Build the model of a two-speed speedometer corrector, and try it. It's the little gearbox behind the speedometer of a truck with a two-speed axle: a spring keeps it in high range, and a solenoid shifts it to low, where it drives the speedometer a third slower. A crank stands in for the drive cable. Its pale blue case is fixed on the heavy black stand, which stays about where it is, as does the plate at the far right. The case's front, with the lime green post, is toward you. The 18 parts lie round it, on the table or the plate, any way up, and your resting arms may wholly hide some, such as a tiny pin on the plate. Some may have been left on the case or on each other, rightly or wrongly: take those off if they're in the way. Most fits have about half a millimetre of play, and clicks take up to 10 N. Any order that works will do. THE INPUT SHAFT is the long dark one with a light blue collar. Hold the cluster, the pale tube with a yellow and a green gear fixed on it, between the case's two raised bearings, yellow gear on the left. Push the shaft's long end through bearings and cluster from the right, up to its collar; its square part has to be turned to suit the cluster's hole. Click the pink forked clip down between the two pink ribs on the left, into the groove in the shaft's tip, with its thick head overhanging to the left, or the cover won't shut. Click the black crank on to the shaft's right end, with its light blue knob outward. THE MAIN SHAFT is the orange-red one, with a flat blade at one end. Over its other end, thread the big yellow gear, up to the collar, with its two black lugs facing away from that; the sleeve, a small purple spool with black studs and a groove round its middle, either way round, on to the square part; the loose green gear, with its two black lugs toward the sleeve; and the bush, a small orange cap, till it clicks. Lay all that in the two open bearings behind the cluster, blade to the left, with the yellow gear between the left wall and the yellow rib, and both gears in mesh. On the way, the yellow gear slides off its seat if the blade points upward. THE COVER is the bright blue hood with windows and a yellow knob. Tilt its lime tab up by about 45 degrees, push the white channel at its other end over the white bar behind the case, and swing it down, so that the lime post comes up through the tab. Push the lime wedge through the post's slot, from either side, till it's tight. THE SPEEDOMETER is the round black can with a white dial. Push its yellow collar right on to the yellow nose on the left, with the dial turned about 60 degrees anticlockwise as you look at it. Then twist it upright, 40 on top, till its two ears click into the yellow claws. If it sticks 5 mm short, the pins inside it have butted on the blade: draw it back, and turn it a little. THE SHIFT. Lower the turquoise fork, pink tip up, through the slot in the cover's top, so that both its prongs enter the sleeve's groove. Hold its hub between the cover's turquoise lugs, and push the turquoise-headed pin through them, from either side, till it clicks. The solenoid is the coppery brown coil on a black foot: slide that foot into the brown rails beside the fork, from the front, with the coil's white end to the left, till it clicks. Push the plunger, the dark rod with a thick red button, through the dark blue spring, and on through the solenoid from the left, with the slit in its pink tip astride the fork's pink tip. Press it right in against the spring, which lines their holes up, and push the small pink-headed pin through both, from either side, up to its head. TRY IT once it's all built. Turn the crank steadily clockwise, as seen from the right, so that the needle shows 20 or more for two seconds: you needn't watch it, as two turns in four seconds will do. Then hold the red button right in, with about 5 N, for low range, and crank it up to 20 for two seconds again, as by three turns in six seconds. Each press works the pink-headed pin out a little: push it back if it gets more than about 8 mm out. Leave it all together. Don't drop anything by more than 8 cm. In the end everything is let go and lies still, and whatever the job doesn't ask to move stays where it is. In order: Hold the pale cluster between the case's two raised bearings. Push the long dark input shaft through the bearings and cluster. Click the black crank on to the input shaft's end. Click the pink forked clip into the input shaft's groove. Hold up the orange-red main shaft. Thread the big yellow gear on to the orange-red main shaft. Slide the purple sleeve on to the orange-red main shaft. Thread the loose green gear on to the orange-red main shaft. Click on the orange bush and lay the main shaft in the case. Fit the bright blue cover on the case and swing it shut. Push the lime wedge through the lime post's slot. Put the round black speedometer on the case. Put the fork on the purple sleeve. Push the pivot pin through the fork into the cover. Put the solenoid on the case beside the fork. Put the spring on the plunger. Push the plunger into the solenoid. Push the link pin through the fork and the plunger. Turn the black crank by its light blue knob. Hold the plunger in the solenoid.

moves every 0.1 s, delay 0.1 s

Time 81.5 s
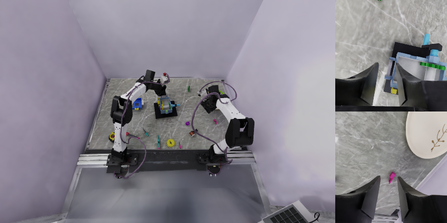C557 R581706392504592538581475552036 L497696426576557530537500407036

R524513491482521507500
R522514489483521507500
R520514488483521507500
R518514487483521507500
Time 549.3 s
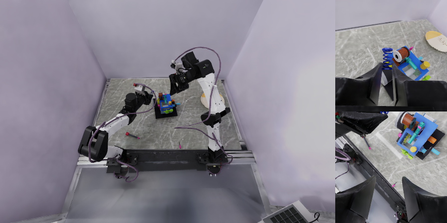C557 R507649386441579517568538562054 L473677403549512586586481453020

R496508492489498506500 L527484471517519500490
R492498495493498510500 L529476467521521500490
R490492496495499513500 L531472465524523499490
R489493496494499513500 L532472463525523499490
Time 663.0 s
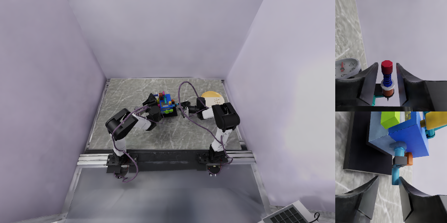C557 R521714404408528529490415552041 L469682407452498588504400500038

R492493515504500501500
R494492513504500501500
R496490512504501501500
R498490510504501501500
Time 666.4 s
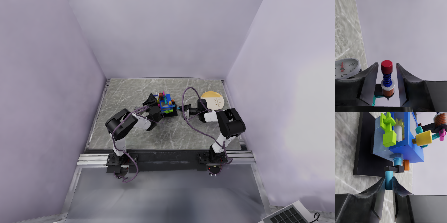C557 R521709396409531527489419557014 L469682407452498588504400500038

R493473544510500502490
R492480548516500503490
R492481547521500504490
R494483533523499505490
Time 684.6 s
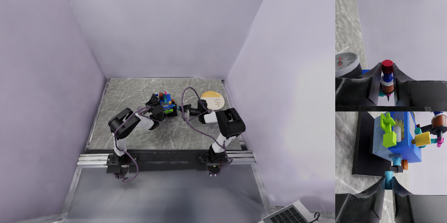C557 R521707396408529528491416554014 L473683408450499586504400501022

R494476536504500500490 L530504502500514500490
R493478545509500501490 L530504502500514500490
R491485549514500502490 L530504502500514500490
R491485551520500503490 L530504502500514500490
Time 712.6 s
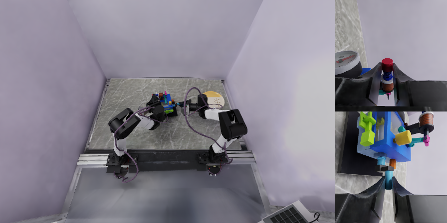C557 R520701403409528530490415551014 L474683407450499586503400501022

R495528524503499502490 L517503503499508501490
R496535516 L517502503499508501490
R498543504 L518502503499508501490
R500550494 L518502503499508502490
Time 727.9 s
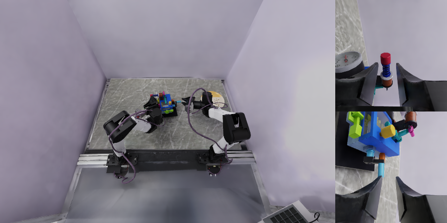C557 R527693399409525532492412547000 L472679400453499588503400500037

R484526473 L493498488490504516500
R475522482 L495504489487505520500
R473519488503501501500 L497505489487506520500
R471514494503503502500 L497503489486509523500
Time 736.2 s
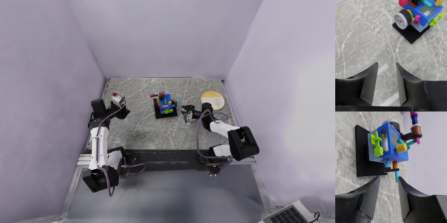C557 R527692384412523541506419558040 L437675372550543575584499445037

R544509486467522506500
R543507487467522506500
R540501489469522507500
R539494491470523508500
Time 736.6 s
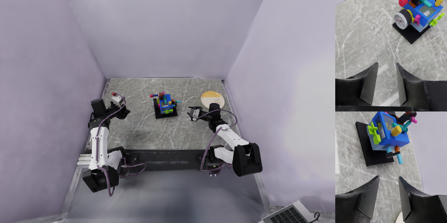C557 R538689381418528550522435573040 L437675372550543575584499445037

R538494491471523509500
R538495491471524510500
R536496491472524510500
R535496492472524511500
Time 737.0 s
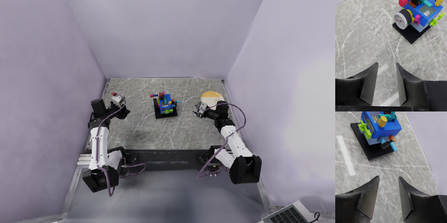C557 R547682380425532558541453578040 L437675372550543575584499445037

R532495492473524511500
R530496493475523511500
R524501494480519509500
R521503494482518508500
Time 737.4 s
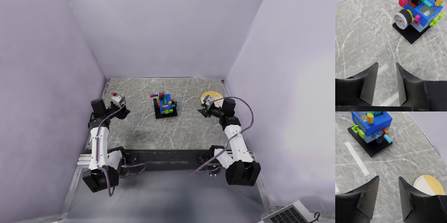C557 R554676379433537564559474576040 L437675372550543575584499445037

R520504495484517508500
R520501496485517507500
R519499498488515506500
R517499498489515505500
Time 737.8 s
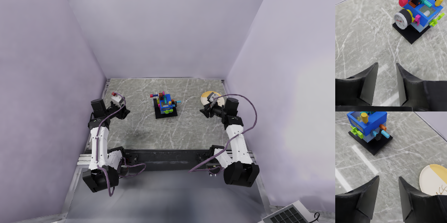C557 R557675378437540567567486573040 L437675372550543575584499445037

R516501498489515505500
R517501499489516506500
R518500499489516506500
R516501500491514504500
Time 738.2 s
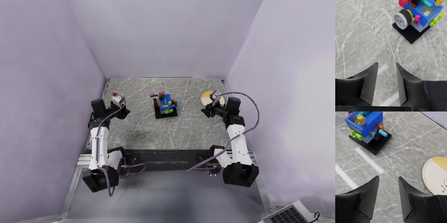C557 R559674377440542569574495567040 L437675372550543575584499445037

R513502500494511502500
R511504500495508501500
R510505501496507500500
R510504501497506499500
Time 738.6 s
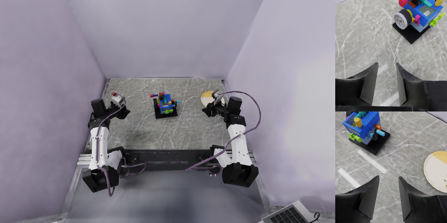C557 R559673377442543569577500564040 L437675372550543575584499445037

R510504501498506499500
R509503501498505499500
R506502501499504499500
R503501500
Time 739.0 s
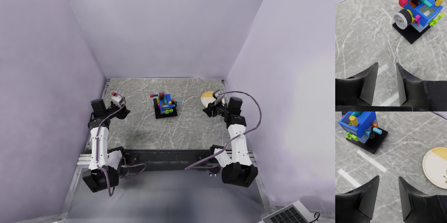C557 R562674377446545571580501560040 L437675372550543575584499445037

hold
hold
hold
hold
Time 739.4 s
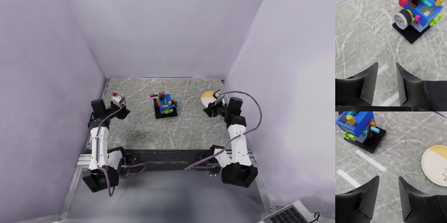C557 R562674378447545572581500559040 L437675372550543575584499445037

hold
hold
hold
hold
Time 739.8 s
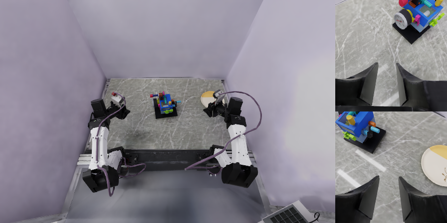C557 R562674378447545572581500559040 L437675372550543575584499445037

hold
hold
hold
hold
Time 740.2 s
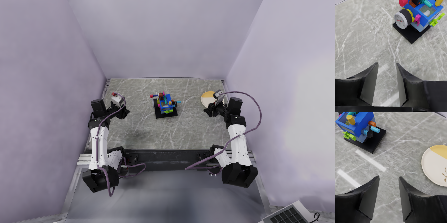C557 R562674377447545572581500559040 L437675372550543575584499445037

hold
hold
hold
hold
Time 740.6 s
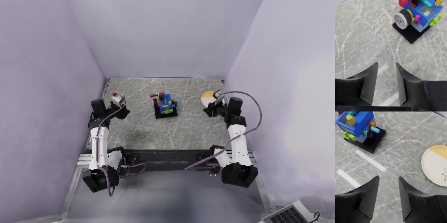C557 R562674377447545572581500559040 L437675372550543575584499445037

done
